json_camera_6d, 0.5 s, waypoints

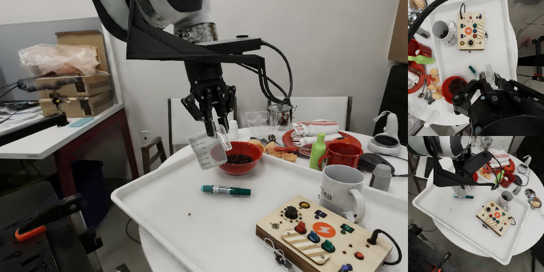R 31 -10 527, 23 96 17, -82 29 -50, 27. Camera 403, -7 -92 -39
{"arm": {"position": [0.031, -0.010, 0.527], "rotation": [0.531, 0.025, -0.847, -0.815, 0.287, -0.503], "gripper": 0.027}}

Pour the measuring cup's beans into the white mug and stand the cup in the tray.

{"arm": {"position": [-0.027, 0.031, 0.538], "rotation": [0.441, 0.300, -0.846, -0.893, 0.242, -0.380], "gripper": 0.000}}
